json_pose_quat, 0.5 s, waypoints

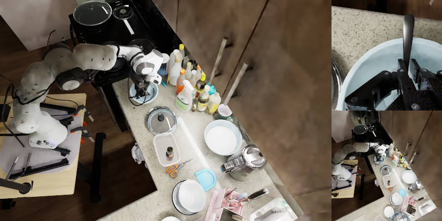R 518 193 -2, -43 -25 -87, -50 87 -1, 16. Camera 620 -546 1185, 5 46 -88, 100 -9 2
{"arm": {"position": [0.518, 0.193, -0.002], "rotation": [0.250, 0.247, -0.934, 0.069], "gripper": 0.016}}

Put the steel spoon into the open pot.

{"arm": {"position": [0.519, 0.192, 0.037], "rotation": [0.250, 0.248, -0.933, 0.070], "gripper": 0.000}}
